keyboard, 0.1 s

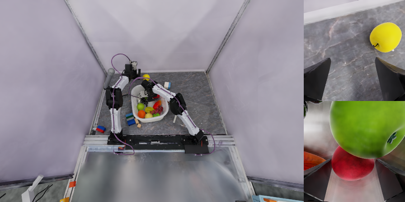R 5 909 576, 1 96 27, -19 -26 95, 84. L -191 845 772, 20 60 77, 97 -1 -24, 83. Camera 957, -3 87 49, 100 3 0

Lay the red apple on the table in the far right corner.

R> r1
